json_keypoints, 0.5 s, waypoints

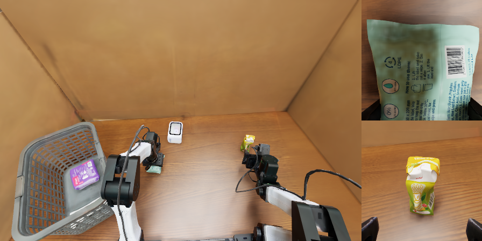R 359 -326 133, 90 -20 -39, -21 -98 1, 80. L 391 199 21, 18 -2 -98, -12 -99 0, 63. Camera -40 59 851, 67 -2 -74, -5 -100 -2
{"right": {"points": [251.4, -301.8, 179.9, 369.9, -276.9, 132.8, 348.7, -374.2, 133.3]}, "left": {"points": [369.8, 201.3, 139.5, 386.2, 157.6, 21.5, 395.8, 239.9, 21.4]}}

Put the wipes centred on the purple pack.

{"right": {"points": [251.5, -301.8, 180.0, 370.0, -276.7, 132.9, 348.7, -374.5, 133.5]}, "left": {"points": [344.7, 242.5, 351.5, 388.1, 205.5, 238.8, 384.5, 284.1, 239.1]}}
